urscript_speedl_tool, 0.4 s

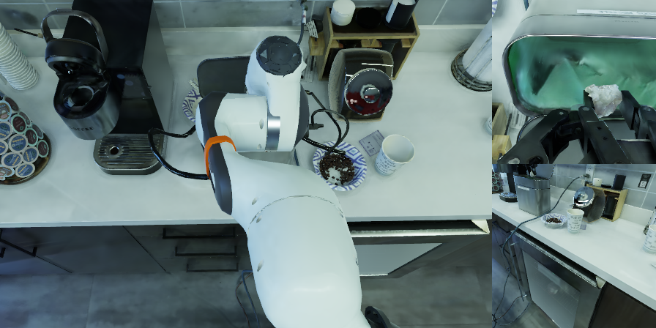R 32 749 523, -5 93 36, -99 -1 -11, 33. Camera 992, 0 89 45, 100 0 0

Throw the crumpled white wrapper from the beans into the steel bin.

speedl(in_tool([-0.002, 0.001, 0.001, 0.01, 0.01, -0.01]), a=5)
rq_move(255)
